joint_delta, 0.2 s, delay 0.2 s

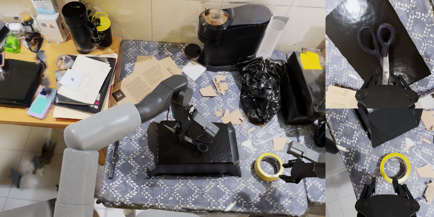R joints 112 87 -120 -87 35 11 72, 369 -416 137, 18 47 -86, 94 -35 0, 39. L joints -110 1 126 -59 -53 12 -70, 466 -43 161, -9 -17 -98, -87 50 0, 20. Camera -2 19 1200, 48 3 -87, 9 -100 2

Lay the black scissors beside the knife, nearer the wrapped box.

R500500500500500500500501 L473578516427562341477480
